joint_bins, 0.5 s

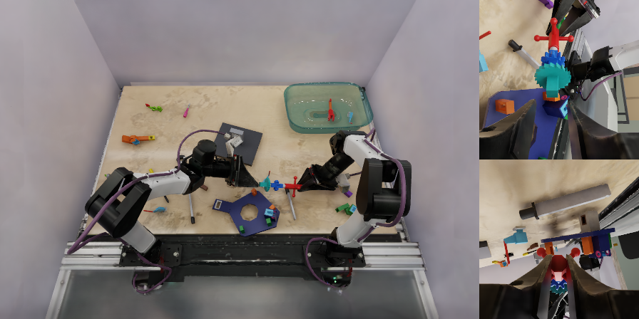R joints -3 97 60 -72 -28 79, 215 -206 86, -28 48 -83, -96 -11 25, 18. L joints -38 91 39 29 47 -43, 212 -35 136, 5 -96 -27, -48 -26 84, 36. Camera -155 12 954, 48 0 -87, 0 -100 0

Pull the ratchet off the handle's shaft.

128 128 128 128 128 128 0 122 136 134 132 122 125 105
